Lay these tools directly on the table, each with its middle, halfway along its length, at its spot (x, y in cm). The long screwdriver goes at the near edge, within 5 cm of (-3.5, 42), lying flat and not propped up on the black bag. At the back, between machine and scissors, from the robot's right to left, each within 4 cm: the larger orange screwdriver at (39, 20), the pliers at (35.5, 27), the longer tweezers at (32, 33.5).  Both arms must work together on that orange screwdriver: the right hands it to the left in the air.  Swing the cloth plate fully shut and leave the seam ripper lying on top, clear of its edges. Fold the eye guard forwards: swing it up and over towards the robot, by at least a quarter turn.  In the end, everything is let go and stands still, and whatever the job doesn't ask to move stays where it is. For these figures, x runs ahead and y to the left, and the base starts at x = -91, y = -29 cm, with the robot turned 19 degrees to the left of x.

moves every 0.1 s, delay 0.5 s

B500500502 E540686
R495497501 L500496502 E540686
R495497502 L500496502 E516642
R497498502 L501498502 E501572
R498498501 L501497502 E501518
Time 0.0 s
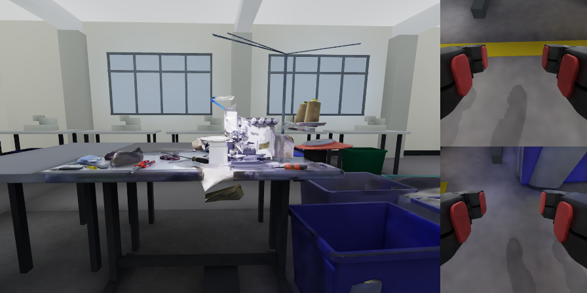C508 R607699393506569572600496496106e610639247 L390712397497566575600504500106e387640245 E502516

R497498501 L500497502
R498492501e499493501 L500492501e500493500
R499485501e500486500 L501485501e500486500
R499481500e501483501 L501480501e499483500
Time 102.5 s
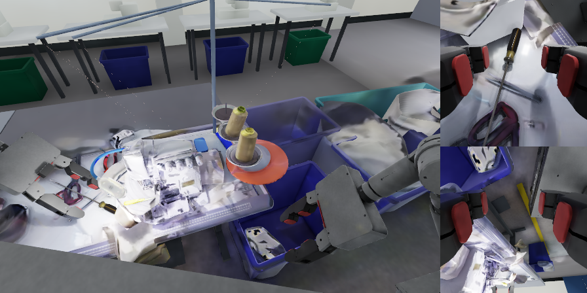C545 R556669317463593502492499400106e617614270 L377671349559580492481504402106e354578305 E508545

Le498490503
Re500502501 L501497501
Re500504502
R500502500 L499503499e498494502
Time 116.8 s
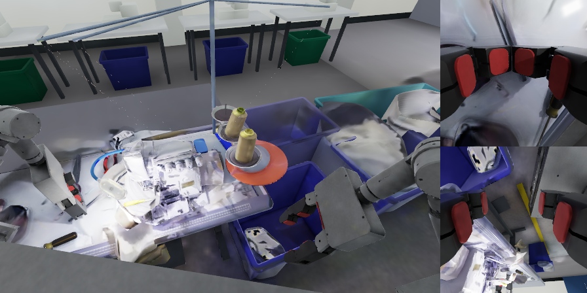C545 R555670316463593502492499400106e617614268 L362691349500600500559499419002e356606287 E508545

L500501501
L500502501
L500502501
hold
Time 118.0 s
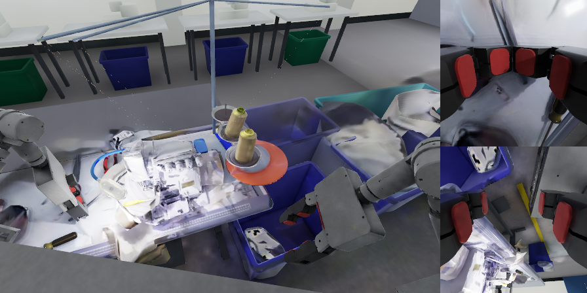C545 R555670316463593502492499400106e617614269 L362692349500600500558500419002e357607287 E508545

L514501505
L514500505
L514499505
L513501505
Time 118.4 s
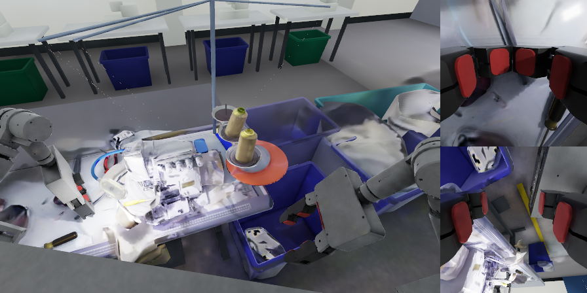C545 R555670316463593502492499400106e617614269 L368693352500600501558500419002e359608289 E508545

L507496502
L502489500
L500475500
L500464501
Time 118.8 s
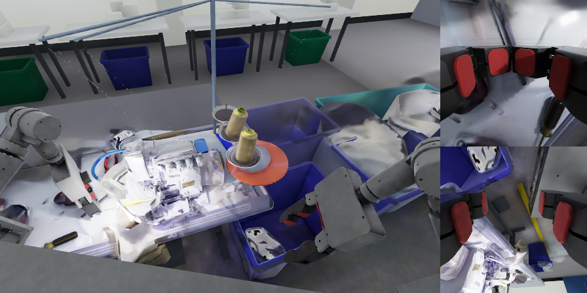C545 R555670316463593502492499400106e617614268 L374693354500600500558500418001e362608291 E508545

L500477501
L500495500
L500502500
L500502500
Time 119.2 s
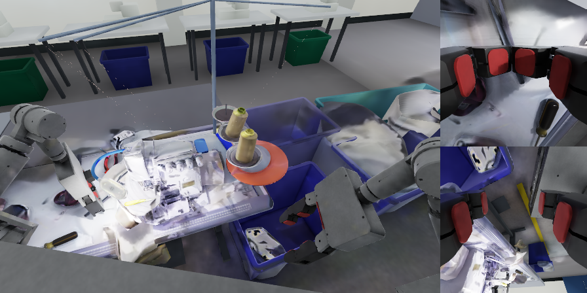C545 R555670316463593502492499400106e617614268 L377688353500600499558499418001e363607293 E508545

L500500500
hold
hold
hold
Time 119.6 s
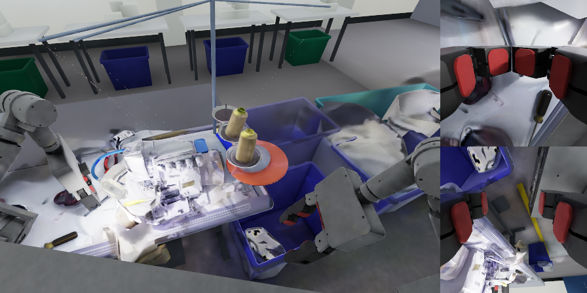C545 R555670316463593502492499400106e617614268 L376682354500600500558500419001e363604296 E508545

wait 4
L496499499500507500540
L492498498500515500540
L486495496500526500540
L483493495500534500540
L481492494500538500540
L481493494500539500534
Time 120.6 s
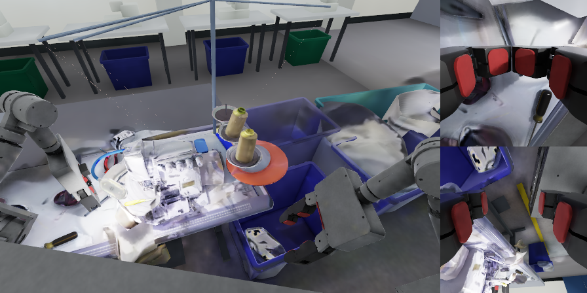C545 R555670316463593502492499400106e617614268 L376682353500600499555499417003e362603295 E508545

L482494495500533500531
L485495496500528500511
L490496497500520500500
L494497498500513500500
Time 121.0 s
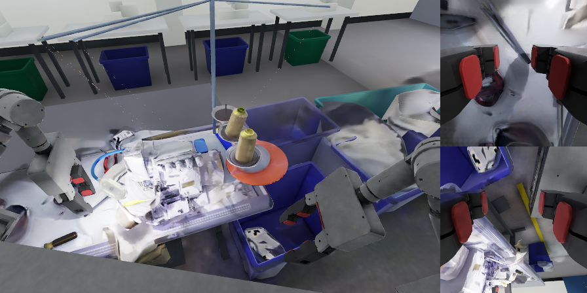C545 R555670316463593502492499400106e617614268 L369679351500600500512500401082e354599293 E508545

L497499499500506500500
hold
hold
hold
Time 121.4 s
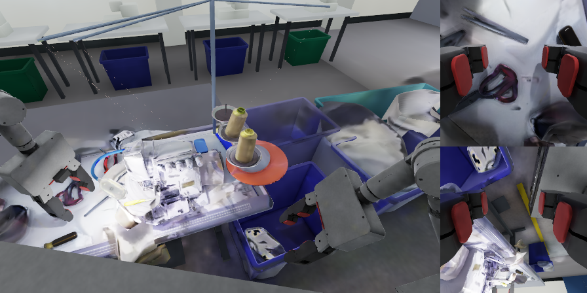C545 R555670316463593502492499400106e617614269 L363677350500600500470500405106e347594290 E508545

L500504500500500500460
L500508500500499500460
L500509501500499500460
L500509501500499500460
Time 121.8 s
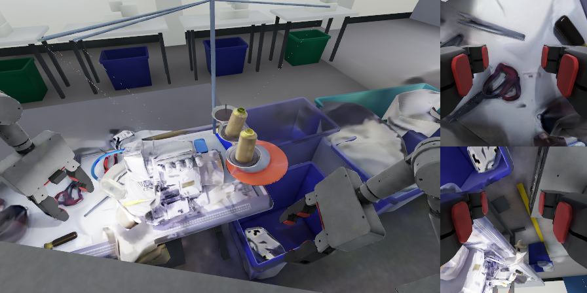C545 R555670316463593502492499400106e617614269 L362676349500600500465500406106e346593289 E508545

L501509501500499500482
L501509500500500500481
L500509501
L500510501
L500510500500499500500
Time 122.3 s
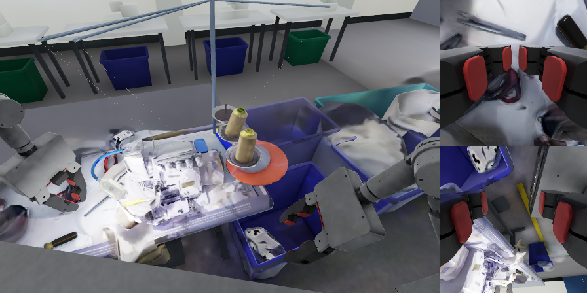C545 R555670316463593502492499400106e617614269 L362679350500600500466500406021e346594288 E508545

L500509500
L500510501
L500510501
L500512500
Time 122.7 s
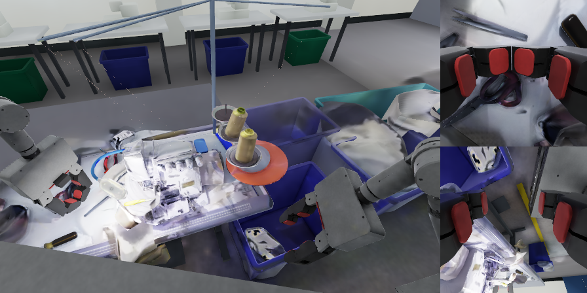C545 R555670316463593502492499400106e617614269 L362683350500600500466500406002e346596288 E508545

L500514500
L500514500
L500513500
L500507500
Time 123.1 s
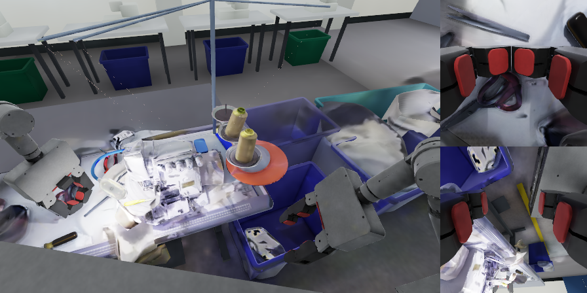C545 R555670316463593502492499400106e617614269 L362687350500600500467500405002e347597287 E508545

L500502500
hold
hold
L500501499
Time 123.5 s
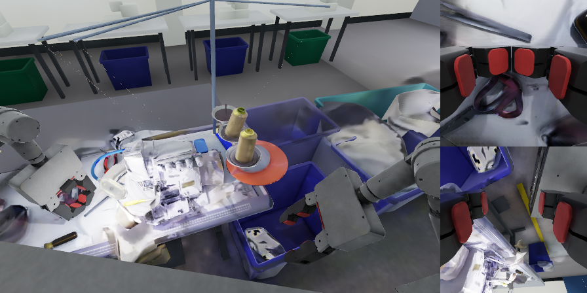C545 R555670316463593502492499400106e617614269 L362692350500600500467500405002e347599286 E508545

L500503499
L499504499
L500504500
L500504500
L500503500
hold
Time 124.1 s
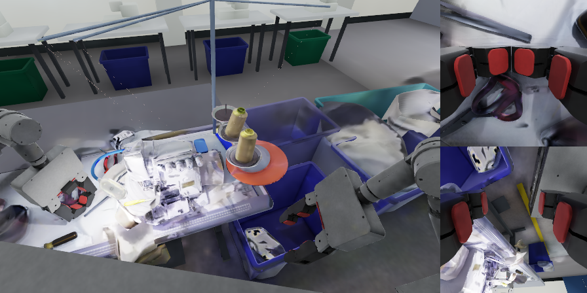C545 R555670316463593502492499400106e617614269 L362693350500600500467500405002e347599285 E508545

hold
L500500500
L500499500
hold
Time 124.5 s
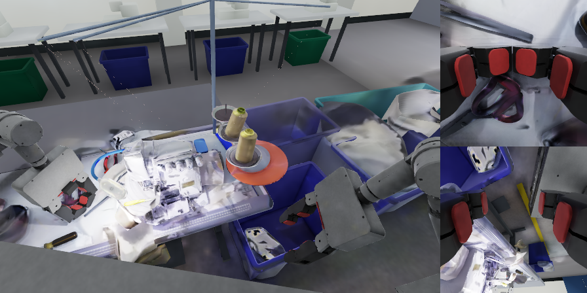C545 R555670316463593502492499400106e617614269 L362694350500600500467500406001e348600285 E508545

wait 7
L505500497500497500500
L510499493500494500500
L511499492500494500500
L511500492500492500500
L511501491500489500500
L510501492500489500500
L510501492500489500500
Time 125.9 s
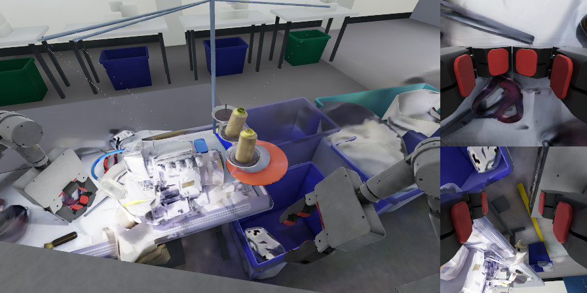C545 R555670316463593502492499400106e617614269 L365694349500600500471500404001e348601285 E508545

L511501493500489500500
L511501493500490500500
L512501494500490500500
L512501494500488500500
